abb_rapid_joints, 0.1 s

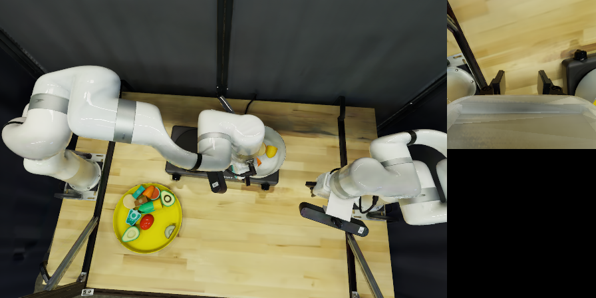R joints 11 -51 -21 1 71 -65, -45 -303 201, 0 0 -100, 26 96 0, 46. L joints 3 21 -90 -4 69 -195, 16 -40 206, -7 0 -100, -94 -34 6, 47. Camera -204 3 1084, 31 1 -95, 7 -100 1
T_ROB_R: MoveAbsJ [10.7,-50.9,-20.6,0.6,71.4,-64.5], vmax, fine, tool0;
T_ROB_R: g_MoveTo 45.6;
T_ROB_L: MoveAbsJ [3.2,21.3,-90.5,-4.4,69.0,-195.1], vmax, fine, tool0;
T_ROB_L: g_MoveTo 46.7;

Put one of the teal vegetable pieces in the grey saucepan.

T_ROB_R: g_MoveTo 45.8;
T_ROB_L: MoveAbsJ [5.3,25.9,-98.8,-2.2,72.6,-203.4], vmax, fine, tool0;
T_ROB_L: g_MoveTo 35.8;
